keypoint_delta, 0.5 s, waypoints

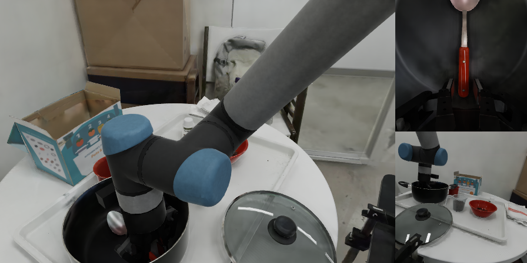R -85 516 332, 7 100 -6, 69 -1 72, 31. Camera 544, 0 55 84, 100 0 0

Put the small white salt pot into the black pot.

R494409506495499497502499503
